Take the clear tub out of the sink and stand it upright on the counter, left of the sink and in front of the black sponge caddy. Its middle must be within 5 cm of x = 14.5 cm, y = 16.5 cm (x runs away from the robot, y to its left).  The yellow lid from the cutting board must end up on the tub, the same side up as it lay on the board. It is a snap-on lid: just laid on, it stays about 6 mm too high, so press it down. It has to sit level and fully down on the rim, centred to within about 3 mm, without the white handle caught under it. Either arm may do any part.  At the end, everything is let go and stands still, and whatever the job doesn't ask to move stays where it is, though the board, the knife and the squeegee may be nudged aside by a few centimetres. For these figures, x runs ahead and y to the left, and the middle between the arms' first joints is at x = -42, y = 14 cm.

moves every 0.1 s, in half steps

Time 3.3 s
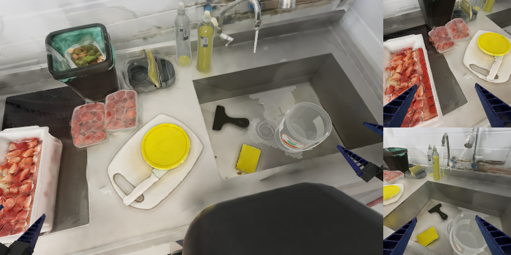C567 R602632302443528577580500560104e626583188 L404634254515558580598499482104e428592144

R504504501499500497500e503494505
R513516506493498489500e509476518
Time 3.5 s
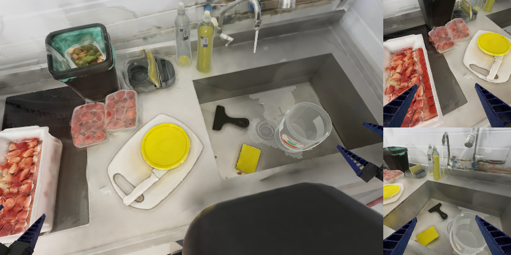C567 R602632302443529577580500560104e626583188 L404634254515558580598499482104e428592144

R525530514483498480500e517456539
R536544519477496472500e523438560
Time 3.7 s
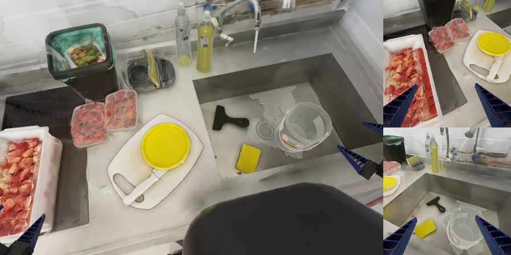C567 R605637304445540573579497561104e629576194 L404634254515558580598499482104e428592144

R538554526475492467500e525430581
R536564534473490464500e524432599
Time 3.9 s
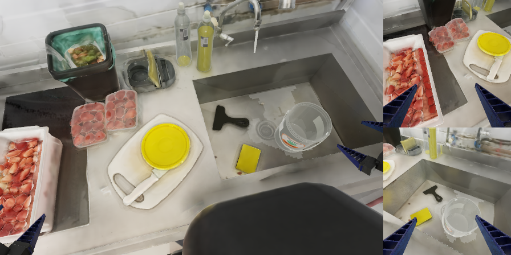C567 R609643307448553567576493564104e631569203 L404634254515558580598499482104e428592144

R525570539475488465500e519442615
R510580541476486470500e514458624
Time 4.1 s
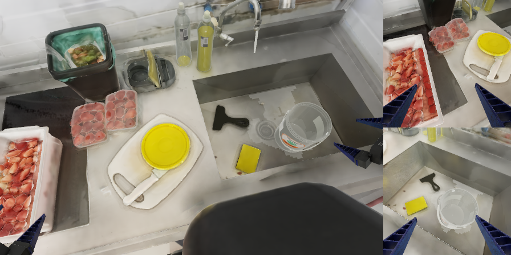C567 R611650311452565559572490568104e633564216 L404634254515558580598499482104e428592144

R494588540477484474500e508480628
R477594539479484479500e505500625
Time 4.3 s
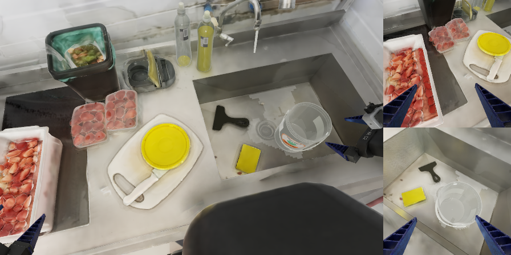C567 R610657314455572553568490572104e634562226 L404634254515558580598499482104e428592144

R465594533483486486500e500518613
R459590523486488491500e497530597
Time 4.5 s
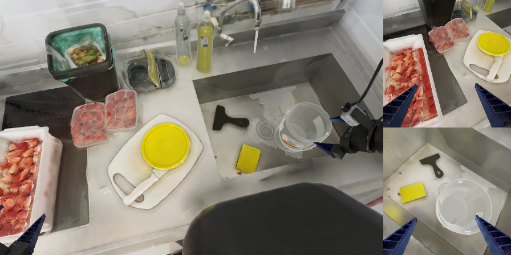C567 R606667318456577546564491576104e634564238 L404634254515558580598499482104e428592144

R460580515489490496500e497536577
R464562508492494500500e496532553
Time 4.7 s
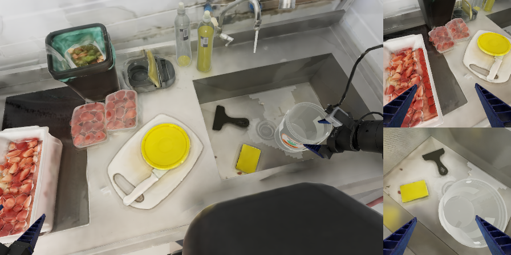C567 R601677320455580540561494579104e634568248 L404634254515558580598499482104e428592144

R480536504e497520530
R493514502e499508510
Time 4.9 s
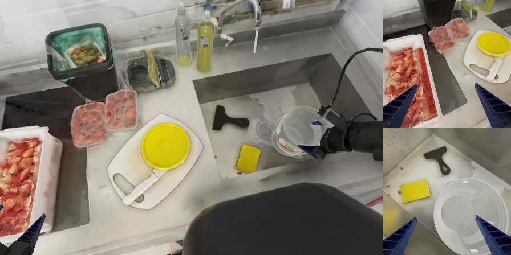C567 R599680320455581538560495580104e633570250 L404634254515558580598499482104e428592144

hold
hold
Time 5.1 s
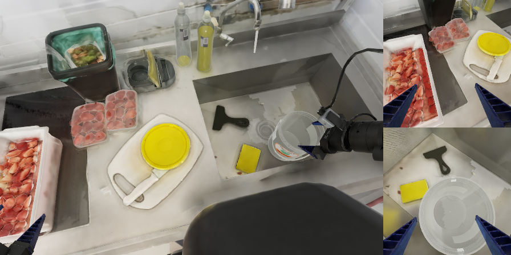C567 R599680320455581538560495580104e633570250 L404634254515558580598499482104e428592144

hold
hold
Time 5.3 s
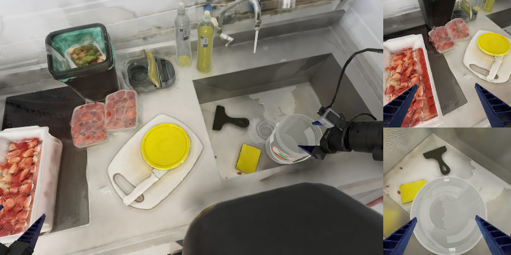C567 R599680320455581539560495580104e633570250 L404634254515558580598499482104e428592144

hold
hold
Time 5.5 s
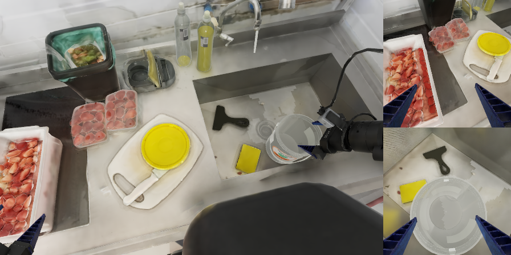C567 R599680320455581539560495580104e633570250 L404634254515558580598499482104e428592144

hold
R493498502502500501500e500500500
R478492510507504504500e500498500
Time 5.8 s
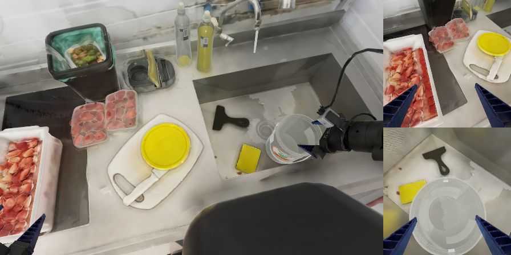C567 R599680321455580539560494580104e633570250 L404634254515558580598499482104e428592144

R457484516510510509500e501498498
R447480515511516512500e499496497
